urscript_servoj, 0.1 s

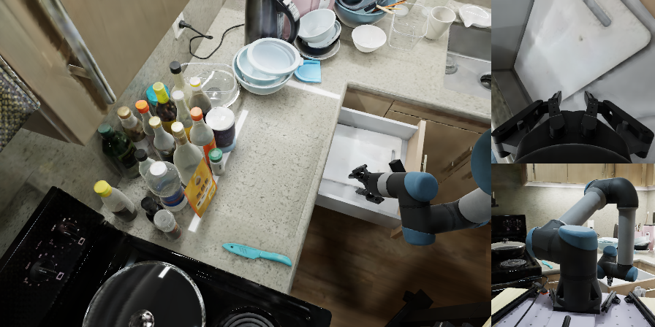R joints -211 -29 117 -206 -78 69, 594 -144 -97, 49 -6 -87, -86 11 -50, 50. Camera 495 427 901, 36 -29 -88, -64 -76 -1
servoj([-3.6839, -0.4995, 2.0447, -3.5962, -1.3679, 1.2033])
rq_move(105)

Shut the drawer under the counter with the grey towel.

servoj([-3.6898, -0.5757, 2.0923, -3.5698, -1.3671, 1.1944])
rq_move(104)
